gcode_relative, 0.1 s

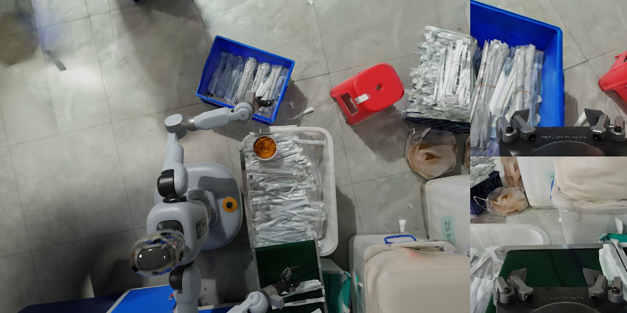R 525 -353 546, 78 13 -61, 7 -99 -12, 78. L 505 599 378, 52 32 -79, 83 -40 39, 78. Camera 343 285 2004, -4 0 -100, 99 -14 -4

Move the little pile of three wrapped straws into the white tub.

T1 G91 G1 X-2.0 Y-23.5 Z-2.3 A-1.3 B0.5 C-0.2 S78.6
T2 G91 G1 X0.0 Y0.0 Z0.0 A0.0 B0.0 C0.0 S77.7
